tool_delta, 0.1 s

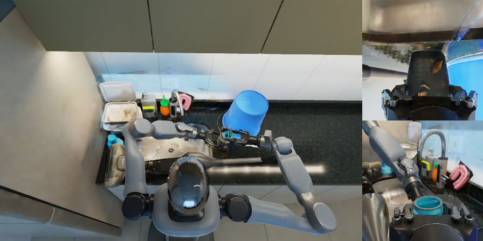R 305 1008 570, -83 37 42, 45 0 89, 59. L 291 1132 597, 96 27 -11, 12 -4 99, 87. Camera 1204, 1 83 56, 100 -2 0

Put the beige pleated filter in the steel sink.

R509499497500500500485 L499500500500500500475
